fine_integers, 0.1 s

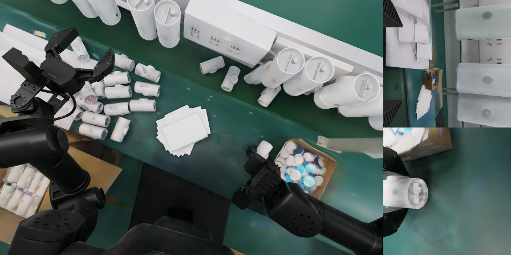R 278 -235 29, 31 -29 -91, 41 90 -15, 48. L 485 342 264, 94 -25 -25, -26 -97 -2, 108. Camera 264 29 764, 7 2 -100, 23 -97 0
27840,-23532,2855,5491,26960,-3199,4848,48498,34248,26387,23520,-3264,18282,10780

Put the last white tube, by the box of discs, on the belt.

29958,-23363,6819,5457,26926,-3105,594,48498,34248,26387,23520,-3264,18282,10780
